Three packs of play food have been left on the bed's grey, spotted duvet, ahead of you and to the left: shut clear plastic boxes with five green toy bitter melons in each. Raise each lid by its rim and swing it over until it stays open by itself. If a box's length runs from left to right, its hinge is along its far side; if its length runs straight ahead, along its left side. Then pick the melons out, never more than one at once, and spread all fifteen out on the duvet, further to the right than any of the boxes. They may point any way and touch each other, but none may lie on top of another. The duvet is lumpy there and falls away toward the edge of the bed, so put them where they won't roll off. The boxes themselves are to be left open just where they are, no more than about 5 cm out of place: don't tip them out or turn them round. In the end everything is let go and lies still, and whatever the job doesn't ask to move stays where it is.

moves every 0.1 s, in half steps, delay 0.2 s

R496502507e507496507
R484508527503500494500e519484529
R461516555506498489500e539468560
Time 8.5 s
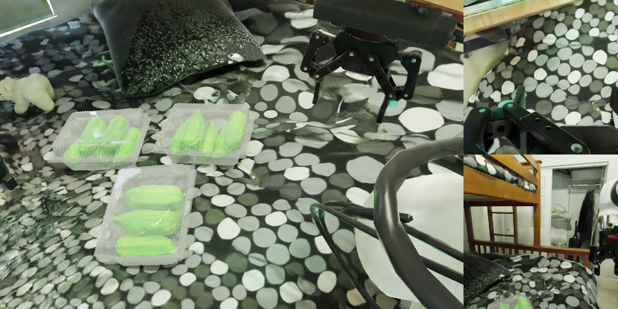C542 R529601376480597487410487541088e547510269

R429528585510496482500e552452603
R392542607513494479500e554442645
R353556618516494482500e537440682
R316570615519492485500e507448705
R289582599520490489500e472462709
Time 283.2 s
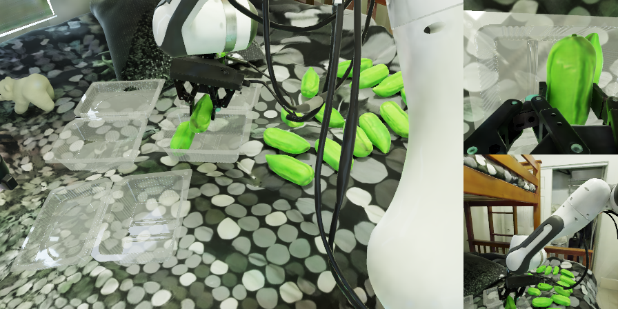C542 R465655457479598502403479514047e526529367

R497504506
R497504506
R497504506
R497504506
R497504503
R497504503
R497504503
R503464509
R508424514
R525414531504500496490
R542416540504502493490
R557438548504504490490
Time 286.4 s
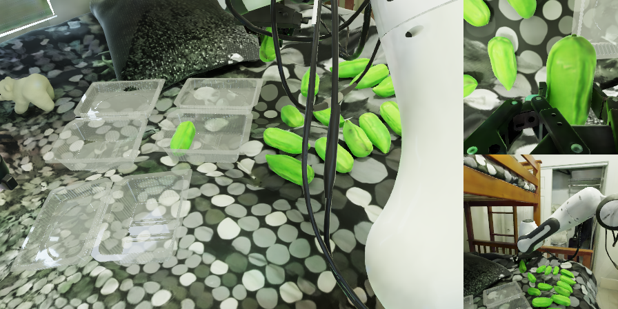C542 R511639507504594533403496523047e531540376

R546556564509506492490
R530576551506504494490
R519586540
R509592530
R507590524
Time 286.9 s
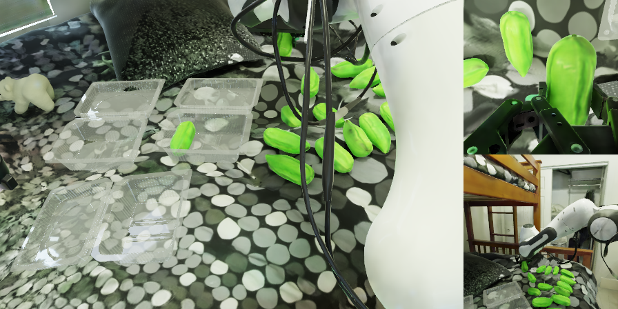C542 R519647516510593537403500526047e531550381

R505586520
R505578520
R507560518
R507550518
R508540517
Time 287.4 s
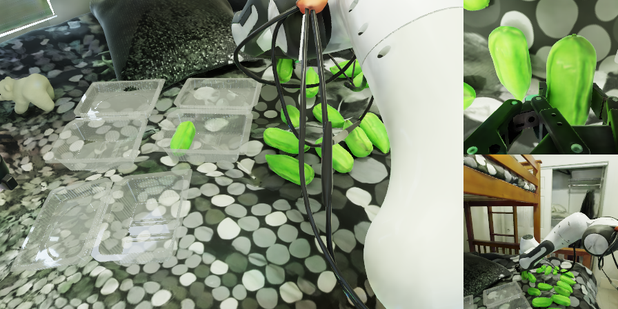C542 R519664518510592537403500526047e531561385

R507534516
R508524514
R508520514
R508518511
R508520511
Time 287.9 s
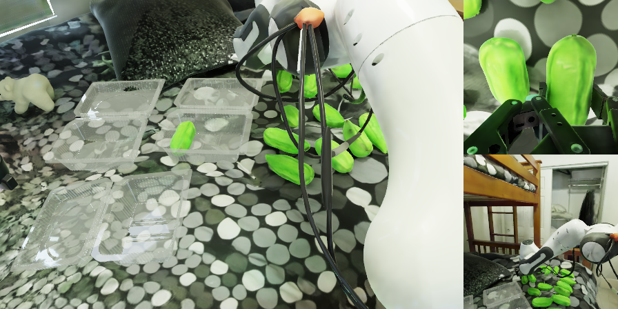C542 R519671518510592537403500526047e531567387

R508518511
R508518511
R508518511
R510514510
R510510510
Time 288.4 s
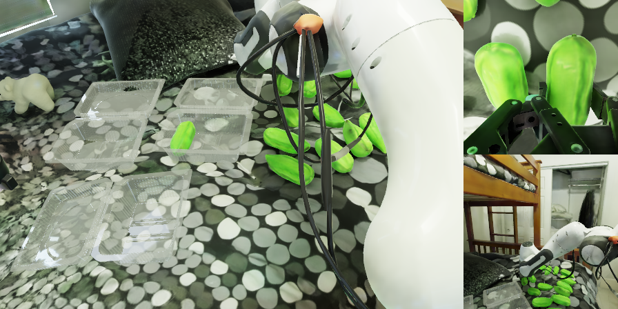C542 R519674518510592537403500526047e531570387

R510506510
R510502510
R510502510
R508502509
R507504507
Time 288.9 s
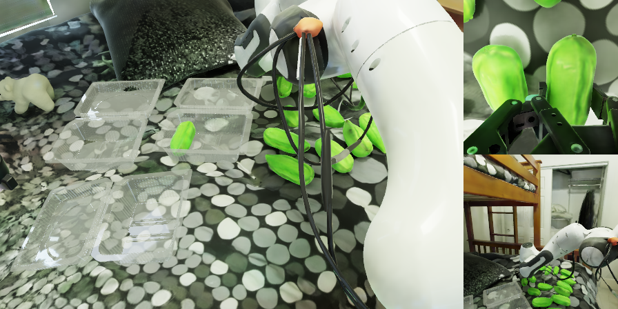C542 R519675519510592537403500526047e531571387

R504504504
R501504501
R501504499
R501506496
R501506496
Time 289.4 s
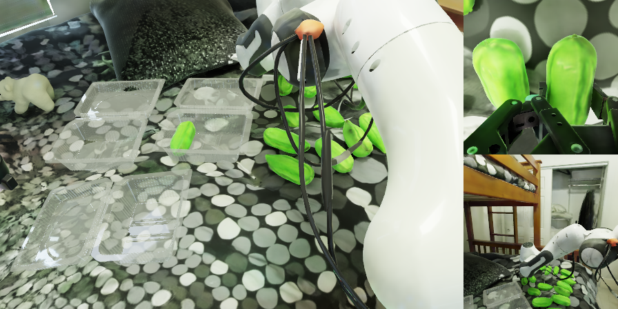C542 R520675520510592538403500526047e532572387

R501506496
R501504496
R501504496
R501504496
R501504496
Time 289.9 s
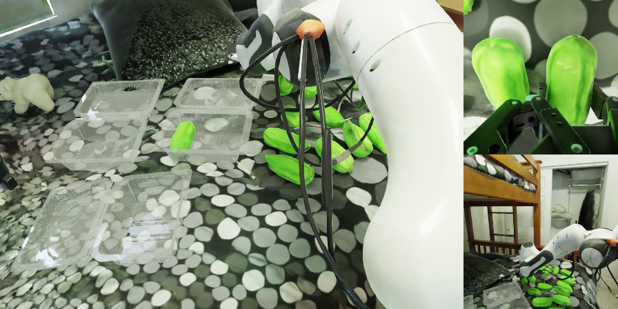C542 R520675520510592538403499526047e532573388

R501504496499498499514
R501504496499498499511
R501504496499498499511
hold
R496490501
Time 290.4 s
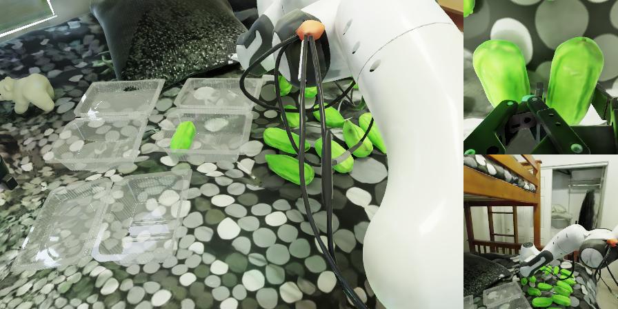C542 R520675520510592538404500526053e532573388

R497486503
R497486503
R497486503
R497488503
R499490501
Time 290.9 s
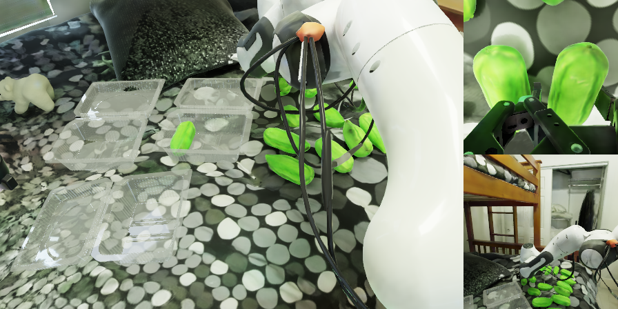C542 R520677520510592537403500526058e532574388

R499494499
R500458497
R499420496
R500388494
R502370484
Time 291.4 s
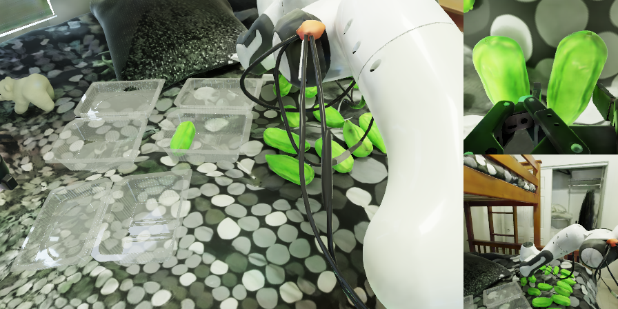C542 R520673521510592539403500525058e532571387

R503368477494502500512
R503370472493502498512
R503416469493502498510
R502460470493502498500
R503496472493502498500
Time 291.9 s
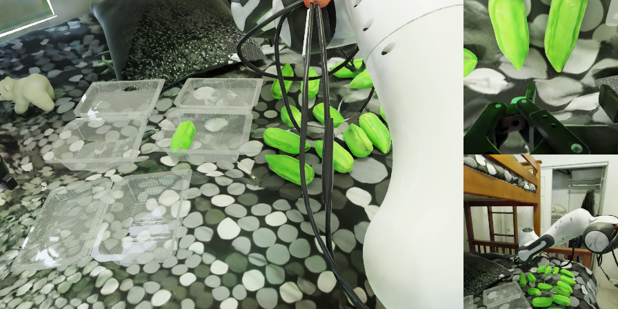C542 R520648523509591541403499525070e532558385

R502514476493500498500
R503516480
R502510484
R500504489
R500498492
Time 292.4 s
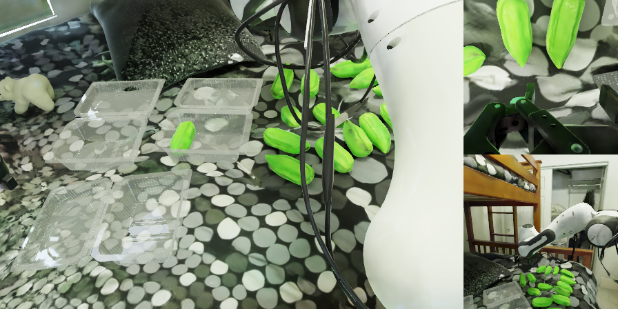C542 R520645521510592539403500525070e532554383

R500496494
R501496499
hold
hold
hold
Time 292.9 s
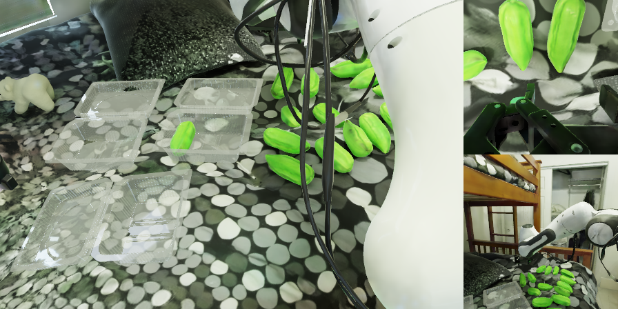C542 R520645520510592537403500525070e532552383

hold
R458504477494500503500e487490493
R353506406477496511500e459458470
R228502301459492518500e427420440
R259496321464494518500e436426442
R341486370477498511500e458440454
R332482315467498509500e461426440
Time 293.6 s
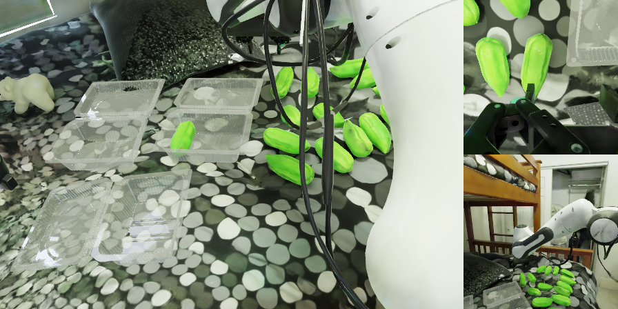C542 R499647506506596527402500521070e527549380

R317484254456496509500e466418427
R347486294463496508500e471432439
R374478321472498505500e475440443
R442484400484502504500e492462466
R482492453491506506500
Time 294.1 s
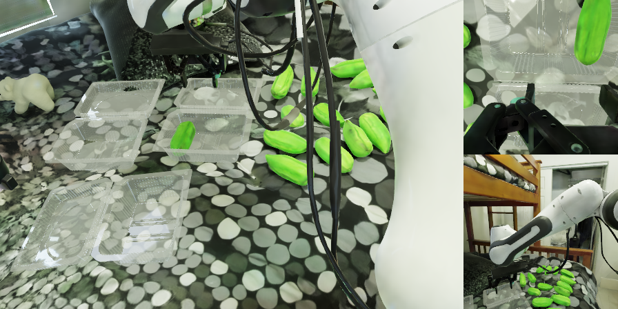C542 R463645469502600505401501513070e517537369

R502498487497508506500
R503500500497510506500
R497498503498508507500
R493498504498508507500
R491496506500506506500
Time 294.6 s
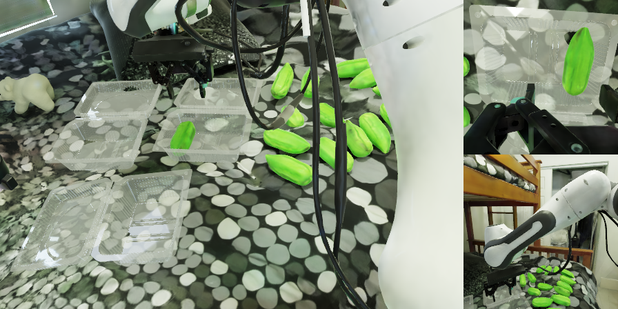C542 R459644459503600500401503512070e515533365

R491498506501504504500
R490498504
R493500504
R494500506
R497502506
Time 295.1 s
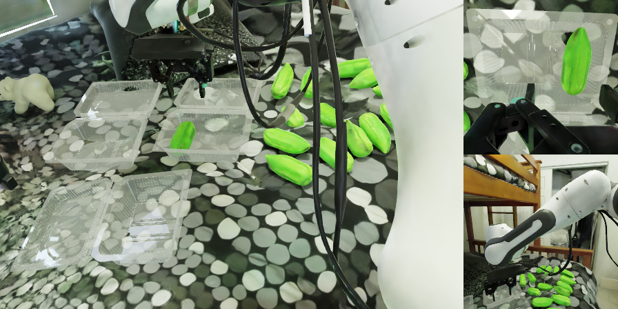C542 R458643459501600499401501514070e516533365

R499502504
R500502503
hold
hold
hold
